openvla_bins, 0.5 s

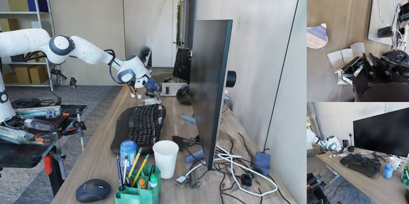R 40 -32 1423, 52 68 52, 82 -56 -9, 20. Camera 513, 0 -93 -36

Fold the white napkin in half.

128 128 128 128 128 128 60
